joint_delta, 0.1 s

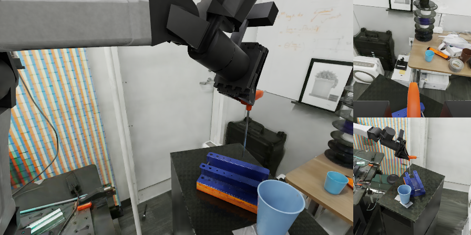R joints -10 106 107 -30 -18 -11, 525 -45 315, 87 16 -47, 19 -98 2, 15. Camera 205 -315 458, 42 80 -42, 88 -47 -2

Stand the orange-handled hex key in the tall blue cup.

R473472461529557544485
